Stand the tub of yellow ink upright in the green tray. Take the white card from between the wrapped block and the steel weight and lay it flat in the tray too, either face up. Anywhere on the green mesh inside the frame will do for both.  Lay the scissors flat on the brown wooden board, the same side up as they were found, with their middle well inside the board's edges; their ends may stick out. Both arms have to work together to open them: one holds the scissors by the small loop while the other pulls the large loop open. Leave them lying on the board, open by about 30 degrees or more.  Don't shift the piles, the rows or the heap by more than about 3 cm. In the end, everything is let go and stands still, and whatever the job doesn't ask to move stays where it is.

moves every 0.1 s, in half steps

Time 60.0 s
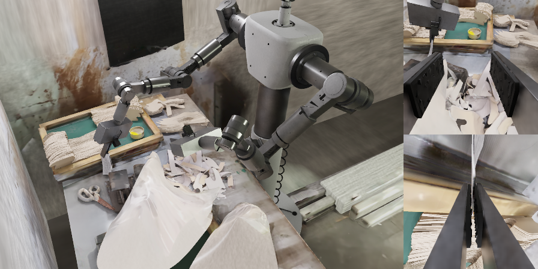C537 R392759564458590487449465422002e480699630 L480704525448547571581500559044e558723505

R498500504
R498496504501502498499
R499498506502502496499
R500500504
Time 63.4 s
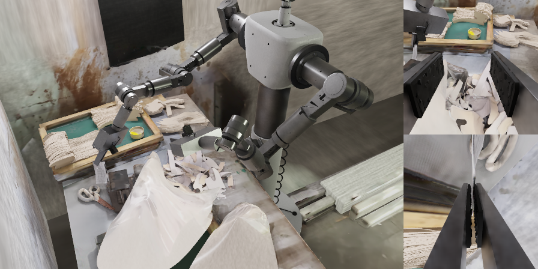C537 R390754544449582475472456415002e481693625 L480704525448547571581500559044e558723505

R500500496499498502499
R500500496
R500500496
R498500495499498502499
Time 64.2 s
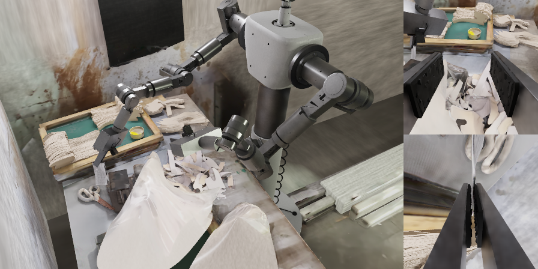C537 R390754542448581473475455414002e481693625 L480704525448547571581500559044e558723505

R500502496
hold
hold
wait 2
R495508496497500501499
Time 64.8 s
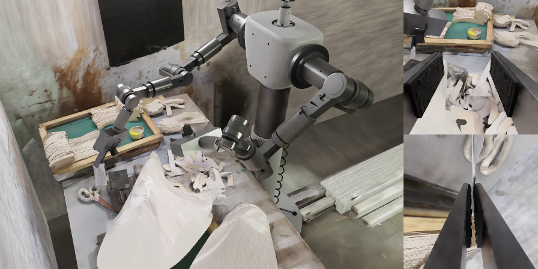C537 R390754541448581473476455414002e481693625 L480704525448547571581500559044e558723505

R492516489
R495520493
R498520499
R499522502
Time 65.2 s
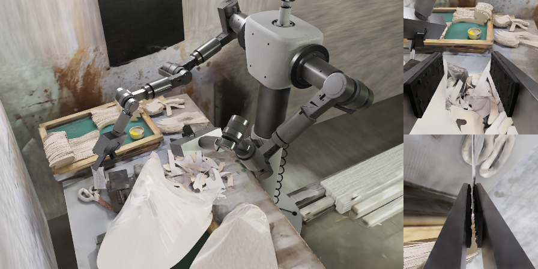C537 R389757540447580472476454415002e480691624 L480704525448547571581500559044e558723505

R499522502
R498514513501502498499
R499510524502502496499
R502510519
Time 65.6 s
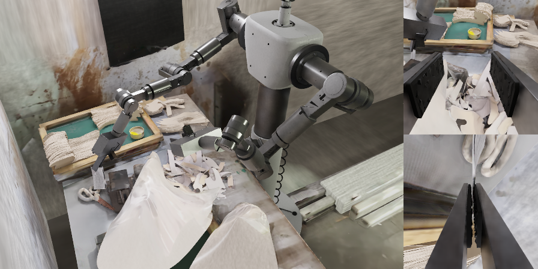C537 R388758541447580471474452416001e480692625 L480704525448547571581500559044e558723505

R501508521504504495500
R501506530506506492500
R500504527505504494500
R501502525503506493500
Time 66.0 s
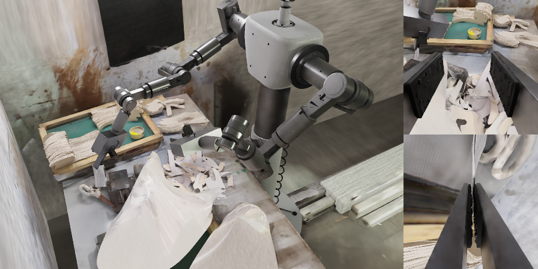C537 R389759546450583475468456416001e479692626 L480704525448547571581500559044e558723505

R501502530504508491500
R501502525504504495500
R504502524504504495500
R504504529505504494500
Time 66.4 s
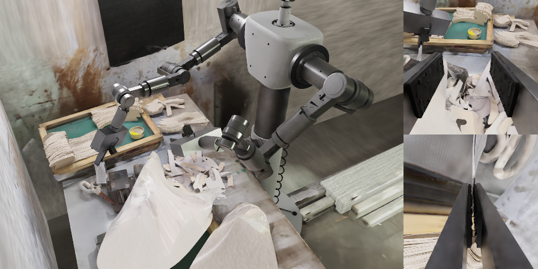C537 R389759551453586479462459417001e478692627 L480704525448547571581500559044e558723505

R503504526504502495500
R503504526503504495500
R503504530503506495500
R503504526504504495500
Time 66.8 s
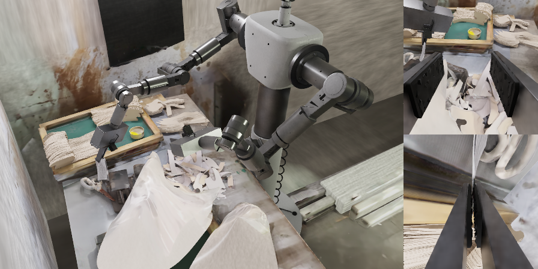C537 R389759556455587482457461418001e477694628 L480704525448547571581500559044e558723505

R506506525504504495500
R506504529505504494500
R505504527504502495500
R504492520504502497500
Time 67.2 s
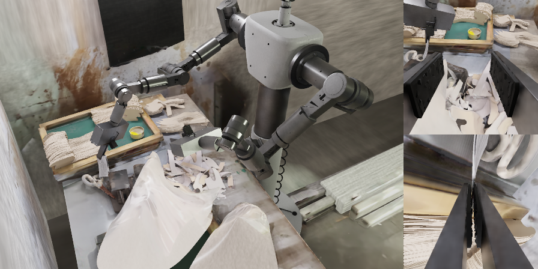C537 R389758561457589485453464419001e477694629 L480704525448547571581500559044e558723505

R505482513
R504472506
R500466500
R504446506
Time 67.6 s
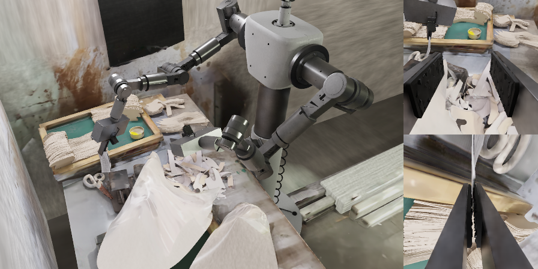C537 R391753564459590488453467418001e477694629 L480704525448547571581500559044e558723505

R508426515
R513414524
R516406528
R508446515
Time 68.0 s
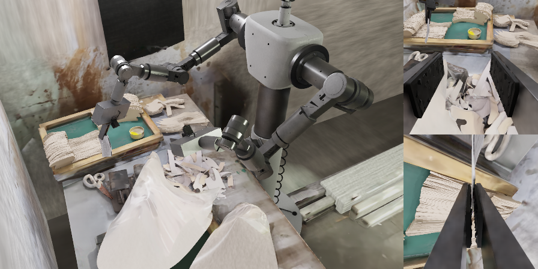C537 R393735568458590487453466418002e477694629 L480704525448547571581500559044e558723505

R500490504
hold
hold
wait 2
R493498505498502499499e496500505
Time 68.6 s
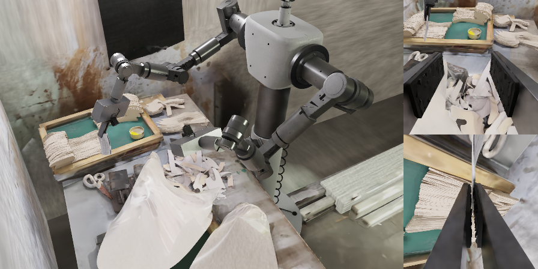C537 R393734568458590487453466419002e476694630 L480704525448547571581500559044e558723505

R473492523494512504499e486510520
R448484544486522511499e476528544
R428478565479528516499e470542566
R425478581475532519499e465550585
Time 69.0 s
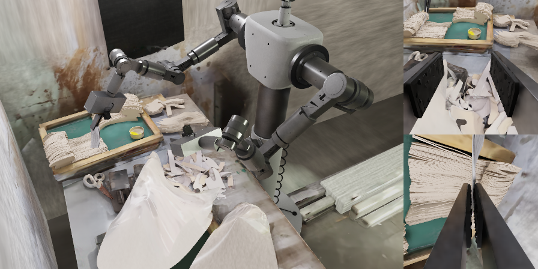C537 R381730579448584484443452433002e471700641 L480704525448547571581500559044e558723505

R434480590474532521499e466554603
R450484589474526521499e469554618
R474496585476520517499e475554630
R500510578478516514499e484550639
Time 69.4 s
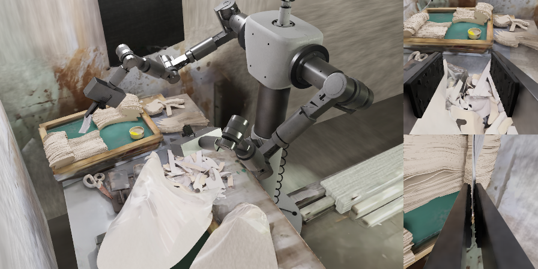C537 R373727596433572480440432457002e465711666 L480704525448547571581500559044e558723505

R528530567480510510499e494544641
R554548559482504505499e503538641
R570562554486500498499e509526633
R577568548490498493499e513516615
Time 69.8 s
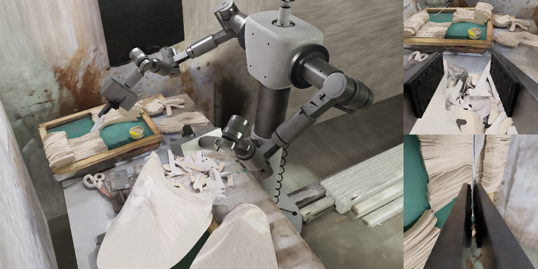C537 R385737608431567472441426468002e465718694 L480704525448547571581500559044e558723505

R577566542494498490499e514510596
R566554534496498489499e513504571
R537532520498498495499e508502539
R514512509e504502515
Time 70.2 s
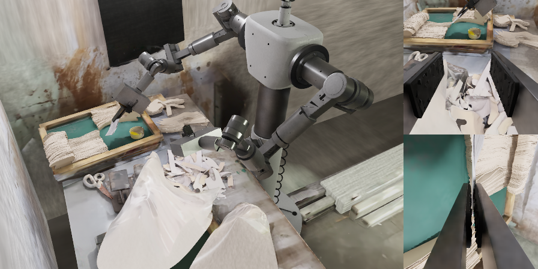C537 R397747613436570469437429469002e468720708 L480704525448547571581500559044e558723505

hold
hold
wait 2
R500512500
R498524499
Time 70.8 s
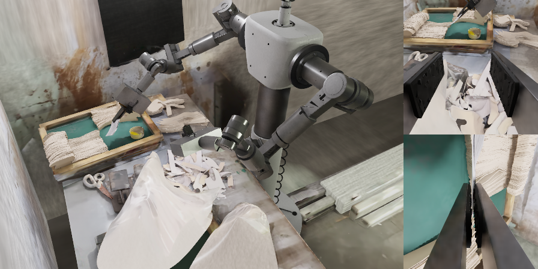C537 R397748613436570468437428470002e468720708 L480704525448547571581500559044e558723505

R500528500
R500528500
R500528500
R500528500
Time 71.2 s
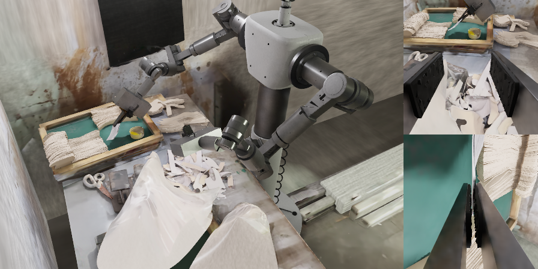C537 R397754613436570468437428469002e470722709 L480704525448547571581500559044e558723505

R500520500
R502520501
R500526500
R500518500
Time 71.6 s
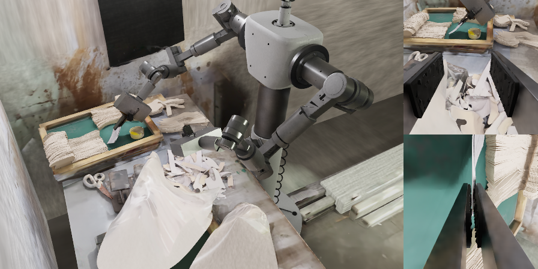C537 R397759613436570468437429469002e472723710 L480704525448547571581500559044e558723505

R502504501501500498522
R500500500500500500522
R500500500500500500508
hold
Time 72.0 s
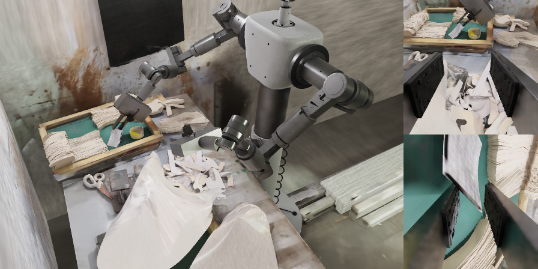C537 R397759613436570468437429469023e472724710 L480704525448547571581500559044e558723505

hold
hold
R507504508
R517508515
R518508513
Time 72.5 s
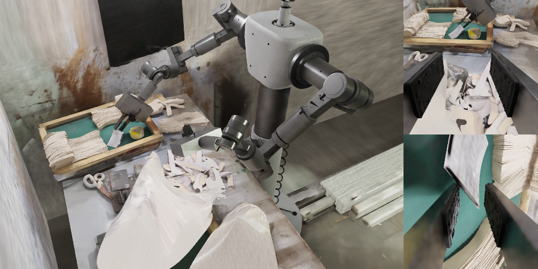C537 R399760614436570468437429469023e473724711 L480704525448547571581500559044e558723505

R518460504500500500519
R521414497500500500519
R512398484500500500518
R506400474500500500513
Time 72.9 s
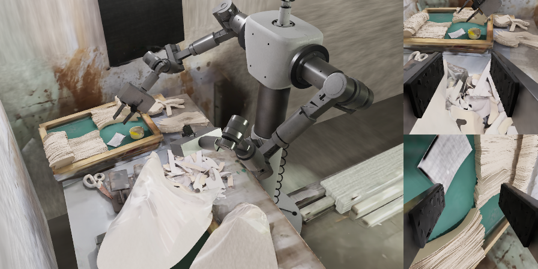C537 R402744614436571469436429469053e468720707 L480704525448547571581500559044e558723505

R500400464499500502514
R497398461499500502511
R499440475
R499484493e502504481
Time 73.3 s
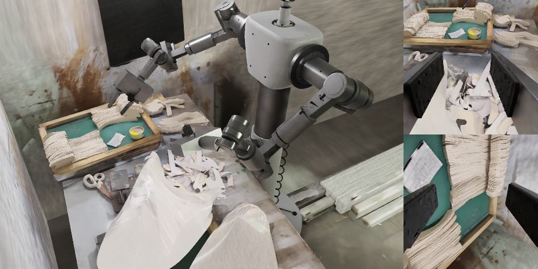C537 R402727607435570468437428470066e461713697 L480704525448547571581500559044e558723505

Re509510491
hold
hold
hold
R494496495496502498500e502502492
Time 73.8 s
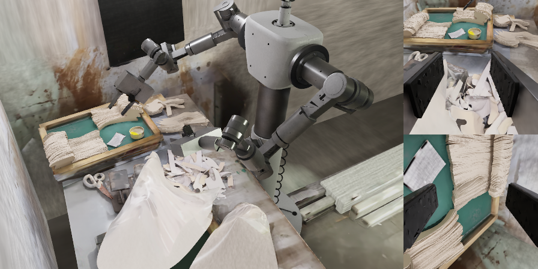C537 R402728607436570468437429470066e462715696 L480704525448547571581500559044e558723505

R476482477486510498500e502504472
R449468458473520496500e507506448
R431460445464528492500e512506426
R421466438457534488500e518506409
